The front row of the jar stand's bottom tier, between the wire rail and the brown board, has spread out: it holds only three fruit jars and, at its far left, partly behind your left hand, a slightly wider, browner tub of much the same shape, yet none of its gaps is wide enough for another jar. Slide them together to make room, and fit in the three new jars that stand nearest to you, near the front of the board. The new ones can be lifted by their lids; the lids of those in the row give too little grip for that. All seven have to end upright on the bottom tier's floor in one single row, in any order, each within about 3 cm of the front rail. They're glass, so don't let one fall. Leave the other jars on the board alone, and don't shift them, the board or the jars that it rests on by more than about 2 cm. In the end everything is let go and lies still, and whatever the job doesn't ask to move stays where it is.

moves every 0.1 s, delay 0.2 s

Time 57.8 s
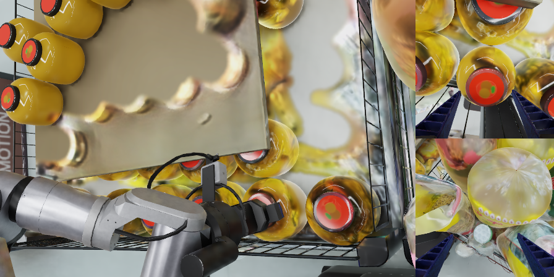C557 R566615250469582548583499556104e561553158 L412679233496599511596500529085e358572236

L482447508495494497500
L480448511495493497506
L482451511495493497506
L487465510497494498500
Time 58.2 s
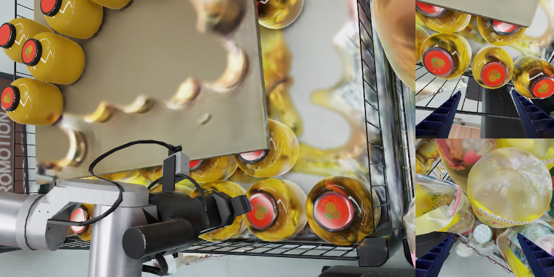C557 R566615250469582548583499556104e561553158 L405660236499600504594500535088e349561230

L493477507499496499500
L497490502
L500496501
hold
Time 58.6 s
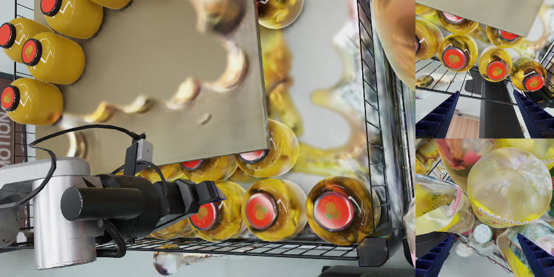C557 R566615250469582548583499556104e561553158 L401650239500600501592500540091e343554223

L501498499
L501499499
hold
hold
hold
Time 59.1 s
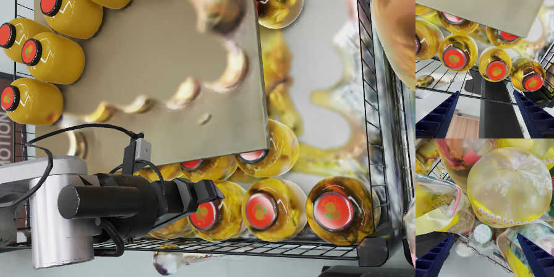C557 R566615250469582548583499556104e561553158 L401650238500600501592500540091e343554223

hold
hold
hold
hold
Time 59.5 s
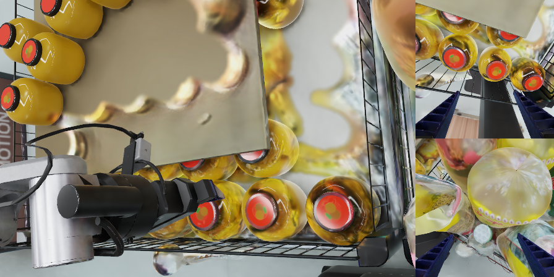C557 R566615250469582548583499556104e561553158 L401650238500600500592500540091e343554223

hold
hold
hold
hold
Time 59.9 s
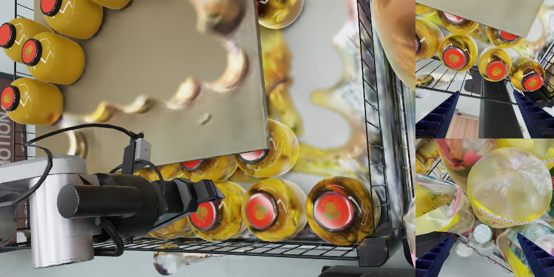C557 R566615250469582548583499556104e561553158 L401650238500600500592500540091e343554223

hold
hold
hold
hold
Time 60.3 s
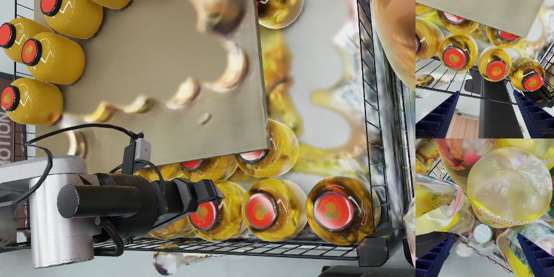C557 R566615250469582548583499556104e561553158 L401650238500600500592500540091e343554223

done
